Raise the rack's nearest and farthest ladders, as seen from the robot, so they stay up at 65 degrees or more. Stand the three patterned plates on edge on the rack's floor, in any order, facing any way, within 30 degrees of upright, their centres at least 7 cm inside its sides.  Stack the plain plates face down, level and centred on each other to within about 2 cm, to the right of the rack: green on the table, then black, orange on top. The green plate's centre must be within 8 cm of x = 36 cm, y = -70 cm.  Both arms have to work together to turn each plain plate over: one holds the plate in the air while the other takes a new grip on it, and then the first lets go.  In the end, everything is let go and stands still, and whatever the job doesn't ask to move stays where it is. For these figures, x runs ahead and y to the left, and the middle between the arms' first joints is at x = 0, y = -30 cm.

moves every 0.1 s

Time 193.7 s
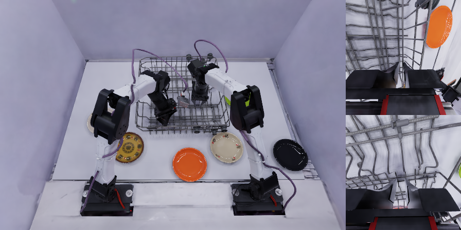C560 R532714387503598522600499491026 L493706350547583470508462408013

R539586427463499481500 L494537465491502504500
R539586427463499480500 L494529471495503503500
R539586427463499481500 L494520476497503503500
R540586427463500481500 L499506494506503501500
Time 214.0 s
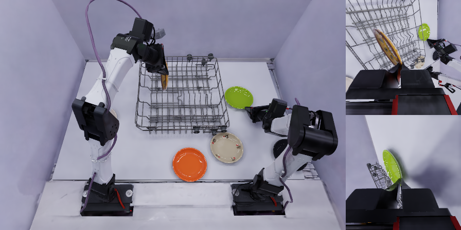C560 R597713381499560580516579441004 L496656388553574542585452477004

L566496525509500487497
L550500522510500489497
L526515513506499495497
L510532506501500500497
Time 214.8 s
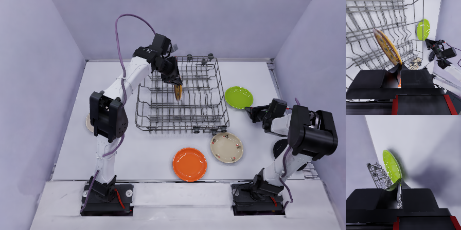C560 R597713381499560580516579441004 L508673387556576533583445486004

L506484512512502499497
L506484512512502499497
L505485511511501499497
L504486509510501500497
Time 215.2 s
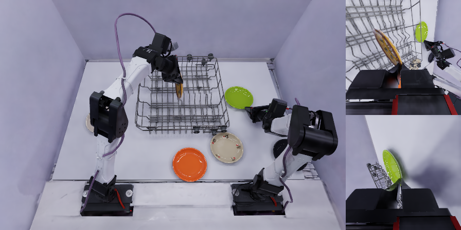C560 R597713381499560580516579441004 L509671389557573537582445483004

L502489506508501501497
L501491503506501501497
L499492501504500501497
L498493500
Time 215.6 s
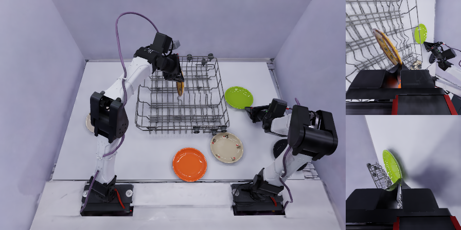C560 R597713381499560580516579441004 L510670391557572540582446479004

L498494499
L498496498
hold
L500502499
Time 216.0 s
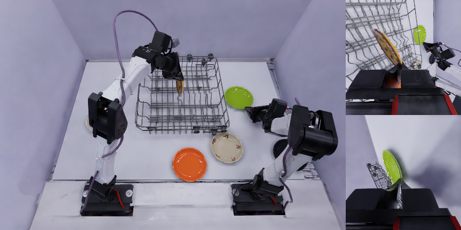C560 R597713381499560580516579441004 L510668391557571541582447478004

L500504500
L500503500
L500503500
L500503500
L500503500
L500503500
L500503500
L500503500
L500503500
L501510503501507506497
L502518506503514513497
L503524507503513512497
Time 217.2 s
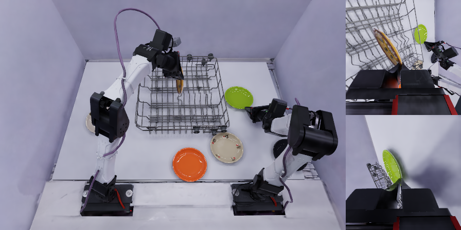C560 R597713381499560580516579441004 L511668393557572541582451472004

L502533503502510509497
L498533498500506504497
L499524503503504500497
L497513506506503497497
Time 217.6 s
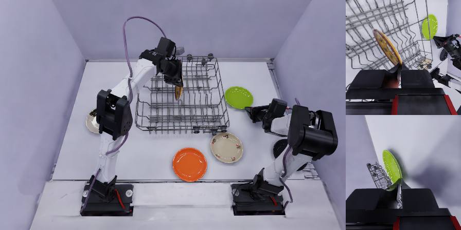C560 R597713381499560580516579441004 L510680391554577534584455469004

L496505508507502496496
L493508505506500499496
L491513504504498502496
L494514500502499505496
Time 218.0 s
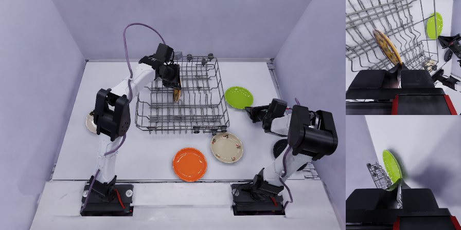C560 R597713381499560580516579441004 L508687391553577536584456468004

L496515497499499508496
L500512498498500507496
L505509498498500506496
L504509499498500505497
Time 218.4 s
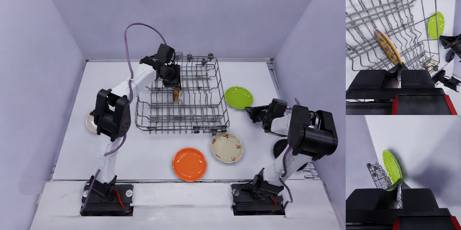C560 R597713381499560580516579441004 L508687391552577537585458468004

L503509499498500504497
L503509499498500503497
L503509499498500503497
L503509499498500503497
L503509499498500503497
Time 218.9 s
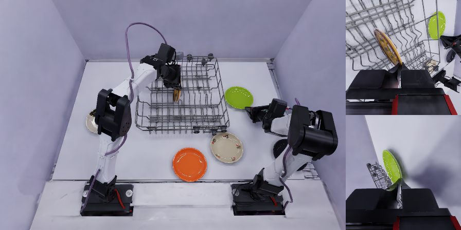C560 R597713381499560580516579441004 L508687391550578536586460468004

L503509499
L502509499
L502509499
L502508498
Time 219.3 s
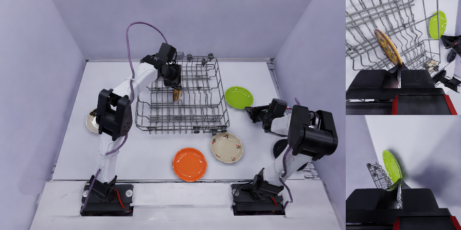C560 R597713381499560580516579441004 L509687391550579536586460468004

L502508498
R501483504502499500496 L502508498499500500519
R501467507504499500497 L502508498499500500519
R509441513506501500496 L499500497499500500516
R517417523509502500497 L492487497
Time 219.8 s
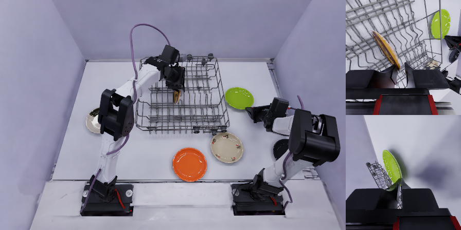C560 R596708379498563578516577438004 L511689390548580535587462467022

R511402530513497500497 L485474497
R502401528514493500497 L482465495
R471421520515482501496 L476449494501498495500
R444439514516472503497 L473435492503498493500
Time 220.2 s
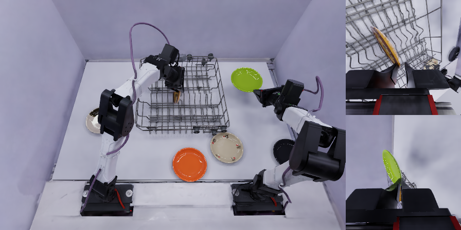C560 R597683387496553585522583449004 L509687389547582533587462469022

R422451510519463503496 L462416486505496489500
R407451508524458503496 L456397480507495485500
R405447502529456503496 L453388471509495482500
R407445498533456503497 L453392461508496481500
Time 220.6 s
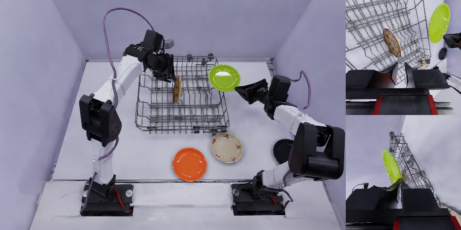C560 R571677386463543582534589469004 L497663386553574542585456470022

R409448488535455504497 L458413456504497483500
R411455478534455504496 L465432456501498485500
R414458470532457504497 L474453461499499488500
R417460465530460504496 L480466465498500490500
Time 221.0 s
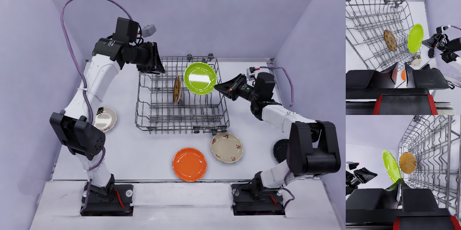C560 R544668380431523568537593506004 L488643378559565549581449471022

R428456473524471504497 L487477474498500492500
R439453484519481504496 L491483480498500494500
R457464496510491503496 L493487485498500495500
R470472506504498501496 L493488487499500495500
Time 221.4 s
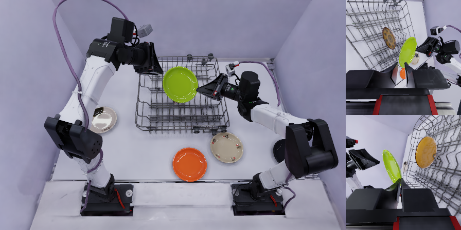C560 R524661372417515554532592524004 L487641375560564548580447471022

R484481510 L493487488499501495500
R493487510 L493487488500501495500
R497487509502501502497 L494486490501500496500
R497484509504500503497 L497488491501500497500
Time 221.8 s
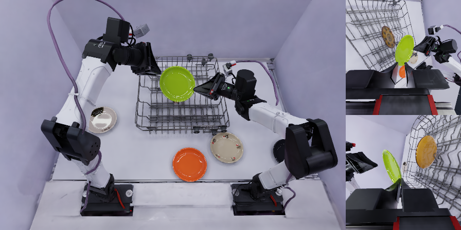C560 R523662373419519556535592519004 L485639373562562548578444472022

R497481508506499503497 L500493495
R496480508506498504497
R496482507506498503497 L500505502
R497486504505498503497 L500506503
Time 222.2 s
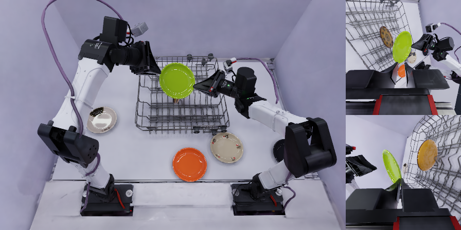C560 R522660375419518556535591521004 L485637371563561548577443471022

R498491501503498503497 L500505504
R499494499 L500505504
R500497499 L500505504
L500504504
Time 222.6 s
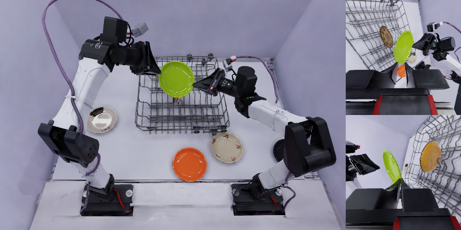C560 R521657375418514555532591525004 L485637372563561547577443471022

L500503503
L499501502
R501502500
R501502500 L499498500
L499498500
L499498500
R500502500
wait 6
